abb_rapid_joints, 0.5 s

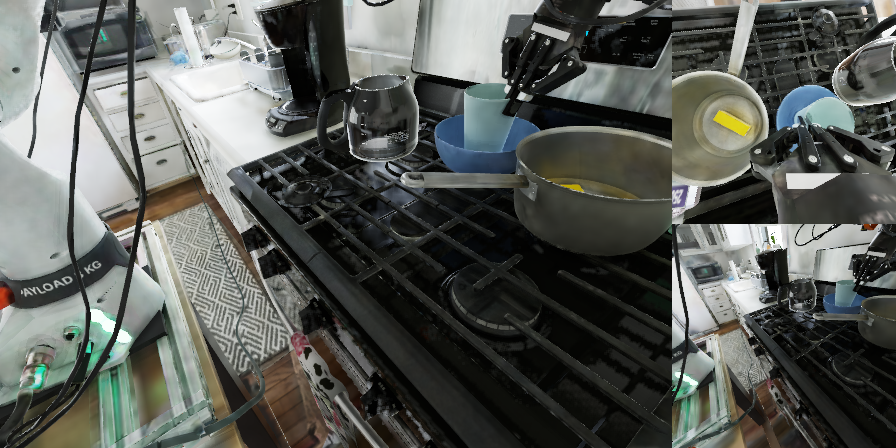R joints -18 46 1 -62 4 86 -6, 632 -173 155, -34 20 -92, 22 97 13, 5. Camera 152 -463 356, 36 70 -61, 83 -54 -13
MoveAbsJ [-17.9,45.7,0.8,-61.6,4.0,85.6,-5.5], vmax, fine, tool0;
g_MoveTo 5.4;

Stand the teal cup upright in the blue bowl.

MoveAbsJ [-17.9,45.9,0.9,-61.1,4.0,85.4,-5.4], vmax, fine, tool0;
g_MoveTo 37.0;
